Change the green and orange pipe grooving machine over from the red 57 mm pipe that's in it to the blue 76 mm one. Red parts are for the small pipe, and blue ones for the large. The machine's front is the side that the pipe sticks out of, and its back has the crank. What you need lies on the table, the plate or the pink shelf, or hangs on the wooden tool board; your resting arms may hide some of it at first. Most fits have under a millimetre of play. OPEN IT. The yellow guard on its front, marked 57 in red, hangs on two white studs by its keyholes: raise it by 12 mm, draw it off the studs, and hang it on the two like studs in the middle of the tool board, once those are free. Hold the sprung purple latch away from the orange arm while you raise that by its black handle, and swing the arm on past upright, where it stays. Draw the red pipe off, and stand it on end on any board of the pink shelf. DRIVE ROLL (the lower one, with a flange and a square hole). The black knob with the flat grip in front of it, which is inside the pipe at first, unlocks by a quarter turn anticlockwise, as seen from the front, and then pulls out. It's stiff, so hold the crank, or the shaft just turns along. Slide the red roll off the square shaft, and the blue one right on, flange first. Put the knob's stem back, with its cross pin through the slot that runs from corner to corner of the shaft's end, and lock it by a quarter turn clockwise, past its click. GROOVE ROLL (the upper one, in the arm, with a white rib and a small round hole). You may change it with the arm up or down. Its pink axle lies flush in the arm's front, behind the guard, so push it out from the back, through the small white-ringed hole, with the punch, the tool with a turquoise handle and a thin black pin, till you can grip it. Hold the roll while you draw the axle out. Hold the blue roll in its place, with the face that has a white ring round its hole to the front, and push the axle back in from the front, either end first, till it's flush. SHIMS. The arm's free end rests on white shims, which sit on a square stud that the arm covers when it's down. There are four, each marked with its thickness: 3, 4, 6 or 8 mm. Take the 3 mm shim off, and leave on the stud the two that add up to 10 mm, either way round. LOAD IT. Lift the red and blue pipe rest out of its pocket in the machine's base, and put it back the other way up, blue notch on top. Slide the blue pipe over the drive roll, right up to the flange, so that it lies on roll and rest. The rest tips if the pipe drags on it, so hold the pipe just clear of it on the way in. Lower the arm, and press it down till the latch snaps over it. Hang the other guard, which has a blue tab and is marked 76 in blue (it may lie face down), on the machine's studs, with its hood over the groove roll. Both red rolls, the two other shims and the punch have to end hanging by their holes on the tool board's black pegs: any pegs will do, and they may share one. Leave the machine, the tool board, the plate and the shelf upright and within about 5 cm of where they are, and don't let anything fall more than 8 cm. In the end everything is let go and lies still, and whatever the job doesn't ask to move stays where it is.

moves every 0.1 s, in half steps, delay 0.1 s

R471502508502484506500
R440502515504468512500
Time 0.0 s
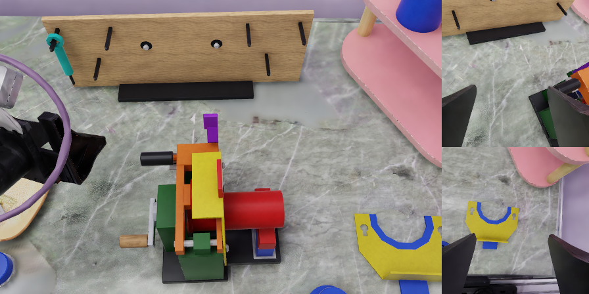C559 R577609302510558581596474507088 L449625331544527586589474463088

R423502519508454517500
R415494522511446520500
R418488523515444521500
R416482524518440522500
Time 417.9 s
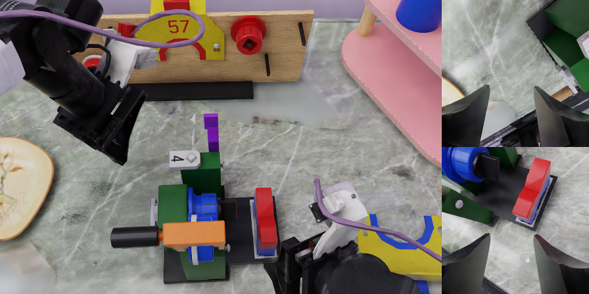C559 R519646295455549575589520541053 L458638330530595511582481445056

R509504527534568498500 L447516507486442511500
R498500530535562502500 L445516508489440512500
R488494530535556505500 L445516508489440512500
R480486532532546510500 L451518503489448512500
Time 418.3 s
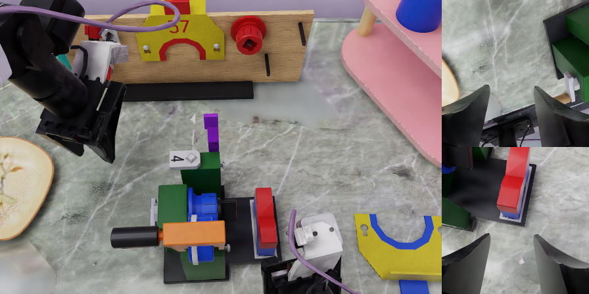C559 R520655294479547586597504522053 L451640331524596512594480471056

R480486529528536509500 L458512503490458510500
R486488524522526508500 L467508504495466509500
R489488522521520506500 L471508503495472509500
R487486518519516505500 L473508501495478509500
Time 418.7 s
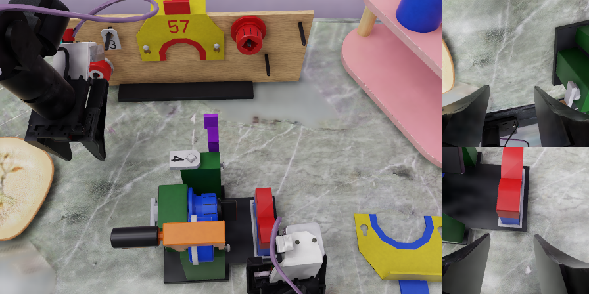C559 R518659296491543590599500511053 L447642331520597512598482490056

R485484517519514505500 L474506503496482508500
R487478516518512506500 L471506503495480507500
R490472516518512509500 L468508502495476507500
R491470515518510509500 L466508502494472505500
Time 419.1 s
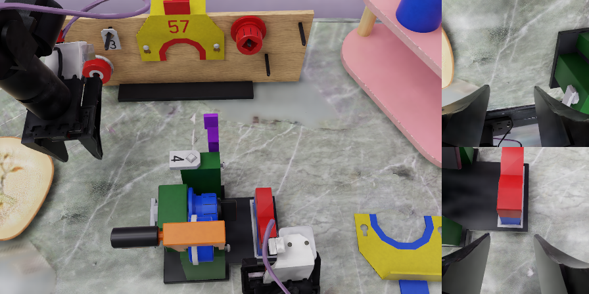C559 R517661297493542590600498509053 L445642332518598513598482499056

R491470515518510509500 L470508501495476507500
R493472513516510507500 L476506502495484507500
R494472515516510507500 L482504499498490507500
R494474512516508507500 L484504500498494507500
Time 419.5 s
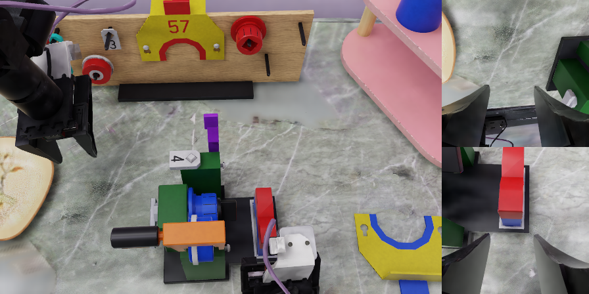C559 R517661297494542591600499508053 L443642332517598513598482508056

R499480511514506504500 L484504500498496507500
R503486507511506501500 L484504500498496507500
R505494506506504498500 L486504499498496507500
R504498502 L489502499
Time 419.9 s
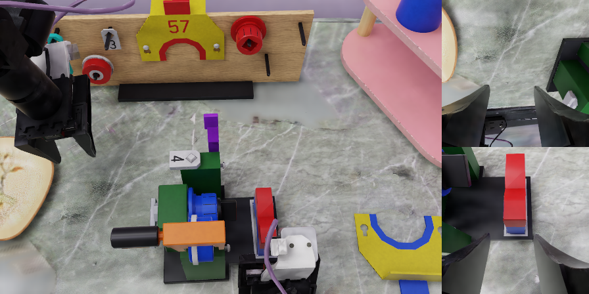C559 R516658298495536593600502505053 L443643332516598513598483509056

L493502498
L497502497
R503504497
R503504497
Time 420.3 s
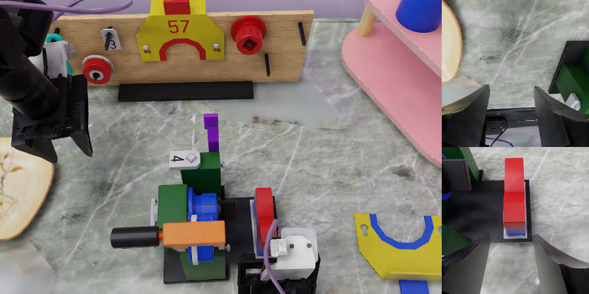C559 R516657299496534594600502504053 L441643333513598513598485511056

R503504497
R503504497
R502504499
hold
